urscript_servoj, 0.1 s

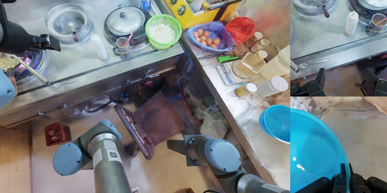R joints -155 -94 -110 -79 100 -57, 102 -728 170, 5 26 -96, -16 -95 -27, 4. L joints -53 -49 -114 -81 75 29, 358 320 424, 48 4 -87, 6 -100 -1, 65. Camera 68 12 765, 32 -2 -95, -3 -100 2
servoj([-2.6967, -1.6379, -1.9196, -1.3805, 1.7384, -0.9878]) # right
rq_move(244) # right
servoj([-0.9329, -0.8599, -1.9919, -1.4211, 1.3125, 0.5050]) # left
rq_move(67) # left

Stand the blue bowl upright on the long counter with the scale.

servoj([-2.6974, -1.6522, -1.9426, -1.3475, 1.7378, -0.9881]) # right
rq_move(255) # right
servoj([-0.9789, -0.8459, -2.0096, -1.4111, 1.3455, 0.4485]) # left
rq_move(68) # left
